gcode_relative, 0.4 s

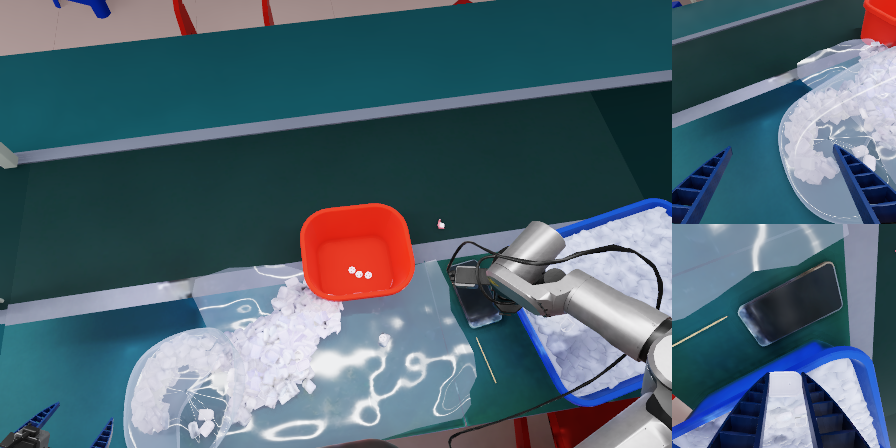R 374 -445 140, 9 -20 -97, 94 -31 15, 30. L 251 418 207, 76 -31 -57, -40 -92 -4, 102. Camera 142 -36 1115, 42 -7 -90, -16 -99 0

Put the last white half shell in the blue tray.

T1 G91 G1 X-43.9 Y-142.8 Z-8.6 A-10.3 B0.6 C0.7 S0.0
T2 G91 G1 X0.0 Y0.0 Z0.0 A0.0 B0.0 C0.0 S102.2
